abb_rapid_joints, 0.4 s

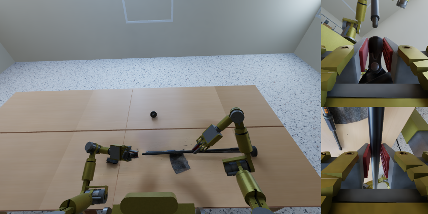R joints -33 80 -107 88 80 -124 -38, 439 -243 292, -22 59 -77, -97 -16 15, 16. L joints -118 -93 88 -74 -115 105 -66, 387 130 355, -34 -85 40, 77 -1 64, 21. Camera -71 -44 1213, 70 2 -71, -1 -100 -3
T_ROB_R: MoveAbsJ [-33.1,79.8,-106.6,88.1,79.7,-123.5,-37.6], vmax, fine, tool0;
T_ROB_R: g_MoveTo 15.8;
T_ROB_L: MoveAbsJ [-117.6,-93.1,88.3,-74.1,-114.7,105.3,-65.9], vmax, fine, tool0;
T_ROB_L: g_MoveTo 21.1;

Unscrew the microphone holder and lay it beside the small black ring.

T_ROB_R: g_MoveTo 0.0;
T_ROB_L: MoveAbsJ [-118.2,-92.4,88.5,-74.1,-112.4,105.5,-60.2], vmax, fine, tool0;
T_ROB_L: g_MoveTo 0.0;
